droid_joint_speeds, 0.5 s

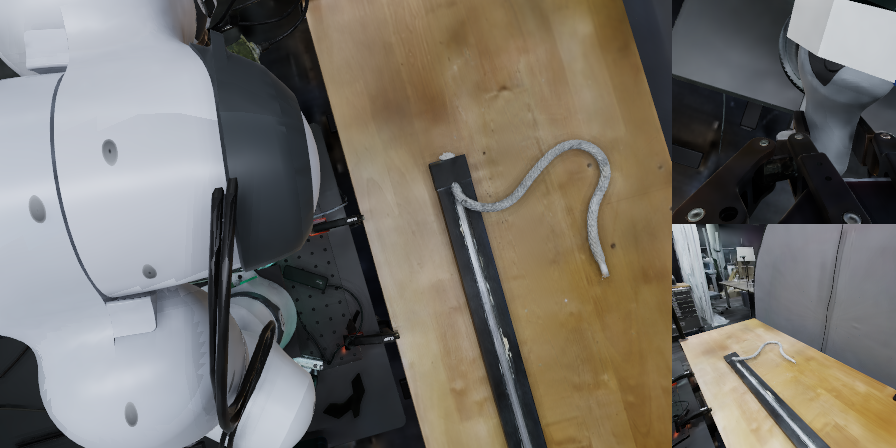R joints 50 19 37 -138 -20 121 -9, 33 345 98, 7 -51 -86, -93 -34 12, 34. Camera 181 98 900, -1 4 -100, 97 -24 -2

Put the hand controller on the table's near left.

[-0.17, -0.02, -0.09, 0.14, 0.06, -0.01, -0.02, 0.99]
